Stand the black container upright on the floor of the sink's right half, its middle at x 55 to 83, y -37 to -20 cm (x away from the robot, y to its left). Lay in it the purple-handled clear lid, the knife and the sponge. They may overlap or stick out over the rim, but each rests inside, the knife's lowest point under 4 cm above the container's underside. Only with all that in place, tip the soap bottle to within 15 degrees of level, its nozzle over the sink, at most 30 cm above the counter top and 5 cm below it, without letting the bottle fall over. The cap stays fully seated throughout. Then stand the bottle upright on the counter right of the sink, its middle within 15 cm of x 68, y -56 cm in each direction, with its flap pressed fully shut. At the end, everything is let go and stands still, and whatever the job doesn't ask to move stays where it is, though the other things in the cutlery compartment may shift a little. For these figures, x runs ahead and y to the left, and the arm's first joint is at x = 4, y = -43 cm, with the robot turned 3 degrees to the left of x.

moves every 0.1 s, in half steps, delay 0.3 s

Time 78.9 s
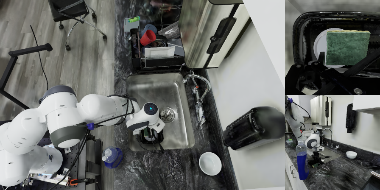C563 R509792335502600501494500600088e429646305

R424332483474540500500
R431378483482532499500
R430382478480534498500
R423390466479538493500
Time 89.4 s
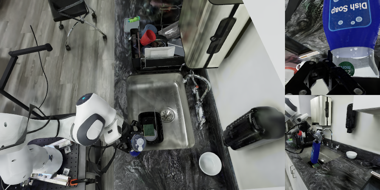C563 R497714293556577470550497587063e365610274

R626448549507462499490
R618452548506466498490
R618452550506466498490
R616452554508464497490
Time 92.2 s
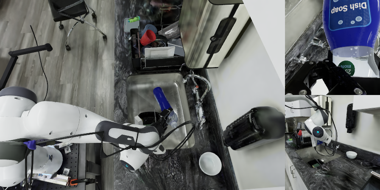C563 R534720335558531575501407537063e407622289

R495468529536500497490
R495470526533500497490
R494470525533500497490
R494468525534500499490
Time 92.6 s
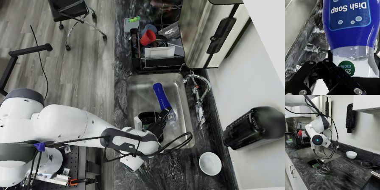C563 R533722338559520578501403524063e411624289

R494470525534500499490
R495468519527500499490
R497466515522500498490
R497462512517500499490
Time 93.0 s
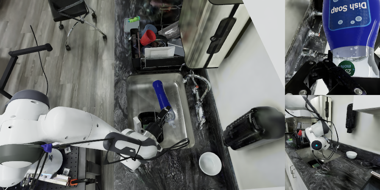C563 R533723341560511580500401514063e414626289

R499458511514498499490
R497456510514498499490
R497456510514498499490
R497460510513500500490
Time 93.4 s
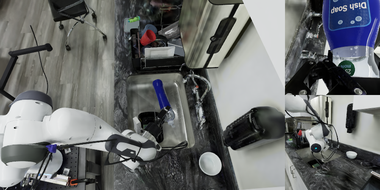C563 R533724342560508580500400510063e416628289

R496470505510500503490
R495478504507500502490
R496488501
R494496499
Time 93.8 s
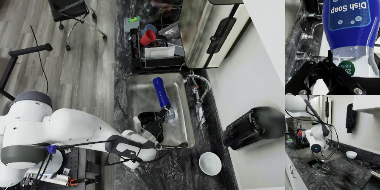C563 R533721343560503580498400505063e416628289

R495504496
R496506498
R499504498
hold
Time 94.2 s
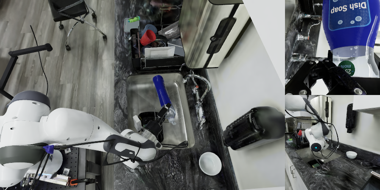C563 R533718343560502580499400503063e415627288

hold
hold
R503498485488498494490
R505498468474496490490
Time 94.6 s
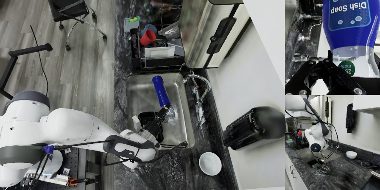C563 R532719343560502580500400503063e414626288

R506498449459492484490
R507500434448490482490
R510498429443490479490
R512498427442490477490
R512498430440488475490
R513502432439488477490
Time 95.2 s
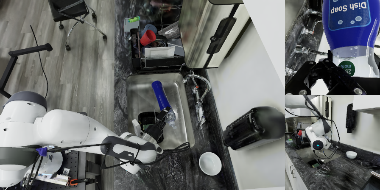C563 R532718336558510581493402517063e412625287

R514502431439488477490
R516502429439488477490
R518500428438488475490
R519500427438488475490
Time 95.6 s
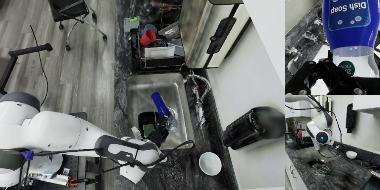C563 R533717326556524579482410541063e408622285

R521498426438488475490
R521498423436488473490
R523498419436488473490
R522498414436488473490
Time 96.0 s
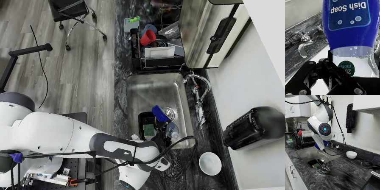C563 R533717316555538574471426560063e404620284

R523498406435488472490
R525498399435488472490
R526500394436488473490
R525502389438488475490
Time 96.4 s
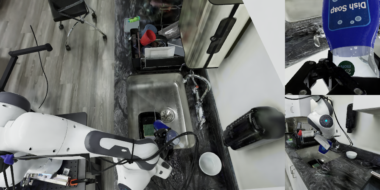C563 R534717305557550565461447575063e402618283

R525500405447490478490
R527502411451490480490
R526502419455490482490
R525502422457490483490
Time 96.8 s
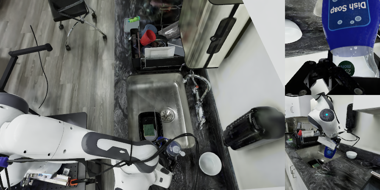C563 R534719291560559555454470583063e401618282

R525502435462492487490
R524510446467492487490
R525518458471494489490
R525524463474494492490
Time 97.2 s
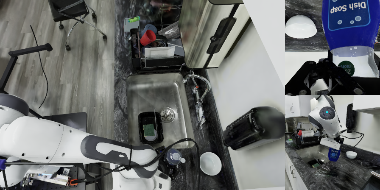C563 R535720283562561549451482585063e400618282

R524526466477496493490
R527526469477496493490
R528522471478498492490
R529520472480498490490
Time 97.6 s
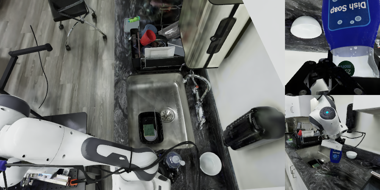C563 R535722279563563546449489585063e401618281

R530518474481498492490
R529512475481498492490
R529508475481498492490
R529506475481498492490
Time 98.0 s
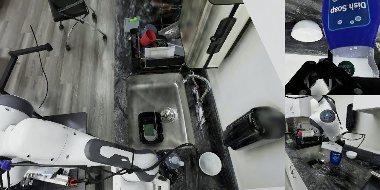C563 R534725279562563546448490585063e403619281

R529506475481498492490
R529506475481498492490
R529506475482498494490
R526506478484498495490
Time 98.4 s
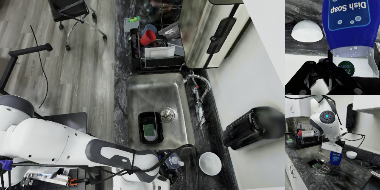C563 R534725279563563546448490585063e403619282

R521506484488498497490
R514504492493498498490
R506502498
hold
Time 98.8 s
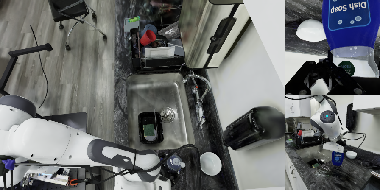C563 R536726276564564543448495585063e404620282

hold
R496502501
R496502501
R496502501
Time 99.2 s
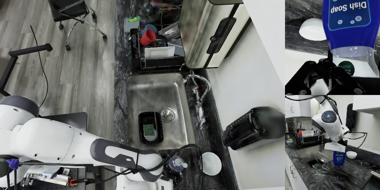C563 R539726275565564541447499585063e406621282

R496502501
R496502501
R496502501
R496502501
R496502501
R496502501498500501514
R496502501498500501514
R496502501498500501514
R496502501498500501509
R493508501
R493514501
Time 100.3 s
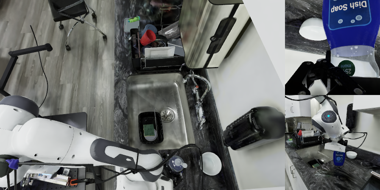C563 R539726275565564541447499585073e406621282

R492516499
R492516499
R492514499
R494510499
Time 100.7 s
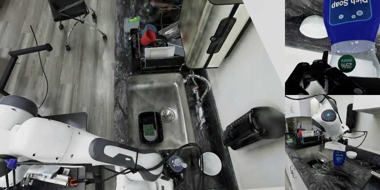C563 R539724276565564541447499585077e405620282

R500506500
R502502499501500502510
R503502500501500502510
R503500500501500502508
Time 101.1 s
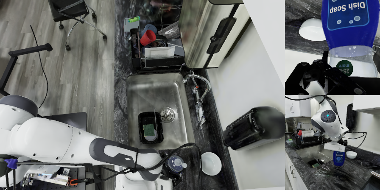C563 R538726276565565541447499585077e405620282

hold
hold
hold
R504500499
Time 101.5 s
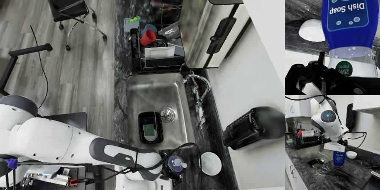C563 R537726276564565541447499585087e405620282

R504500499
R504500499
R504500502
R483492488
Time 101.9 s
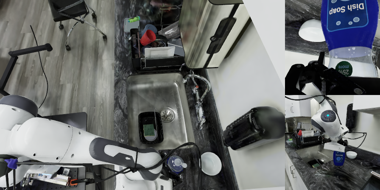C563 R537726275564565541447499585087e405620282

R460486475
R439478464506498498500
R421470463513498497500
R421458473528494496486
R431448483540490497486
R447446491548488496476
R462450494550488496486
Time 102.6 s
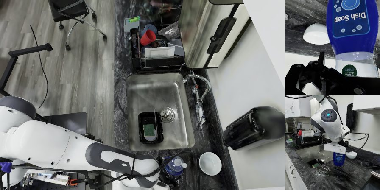C563 R533726270564565542448496585086e403619280

R486456495553490497476
R508462494553490497485
R536470487554490498476
R558476480553492497484
